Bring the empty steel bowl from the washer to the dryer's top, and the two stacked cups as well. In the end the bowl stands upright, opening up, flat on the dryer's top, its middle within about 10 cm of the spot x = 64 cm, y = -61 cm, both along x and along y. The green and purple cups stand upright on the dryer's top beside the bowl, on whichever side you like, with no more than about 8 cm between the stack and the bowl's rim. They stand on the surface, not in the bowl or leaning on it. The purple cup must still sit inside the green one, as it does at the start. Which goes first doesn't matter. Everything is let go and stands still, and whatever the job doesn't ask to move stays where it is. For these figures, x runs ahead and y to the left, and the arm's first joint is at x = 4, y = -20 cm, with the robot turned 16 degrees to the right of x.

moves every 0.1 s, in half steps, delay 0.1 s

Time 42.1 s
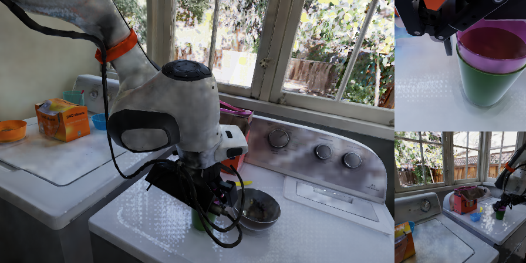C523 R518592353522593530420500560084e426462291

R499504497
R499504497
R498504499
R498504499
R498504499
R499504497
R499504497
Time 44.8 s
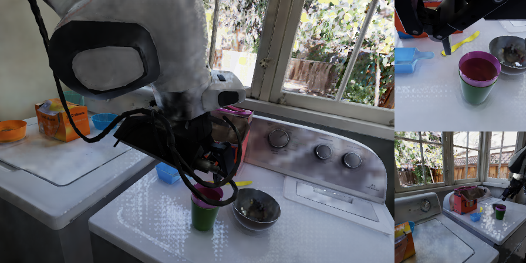C523 R510565341523593530419500559085e403453272

R495494496
R496498500
hold
R498502504
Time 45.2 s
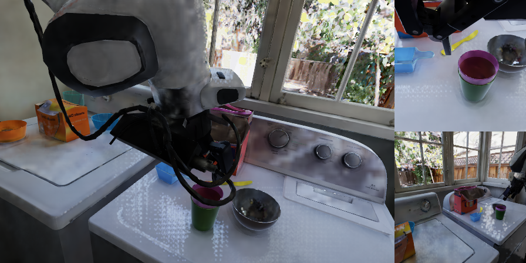C523 R509564340522593530420500560085e402452271

R500502504
R500500504
hold
hold
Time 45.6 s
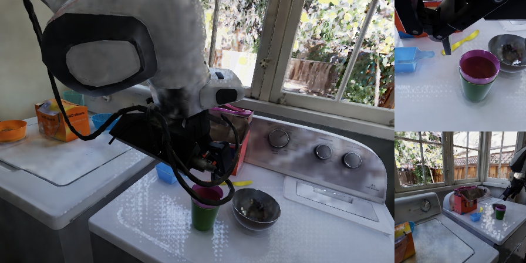C523 R509564340522593530420500560085e402452271

hold
hold
hold
hold
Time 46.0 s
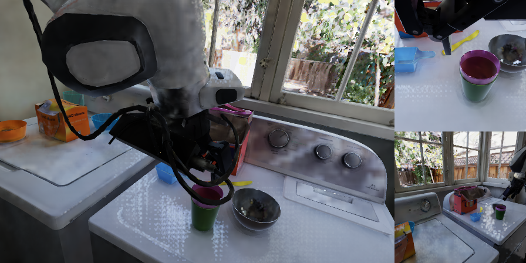C523 R509564340522593530420500560085e402452271

hold
hold
hold
hold
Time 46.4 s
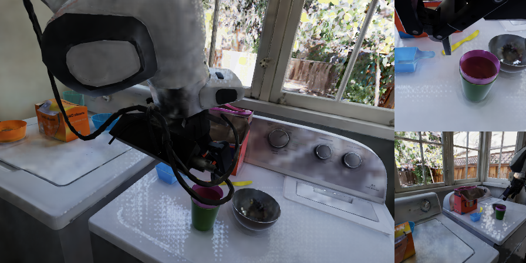C523 R509564340522593530420500560085e402452271

hold
hold
hold
hold
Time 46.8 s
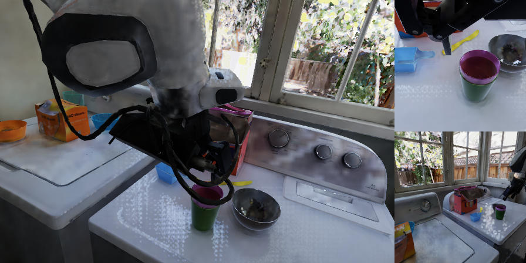C523 R509564340522593530420500560085e402452271

done
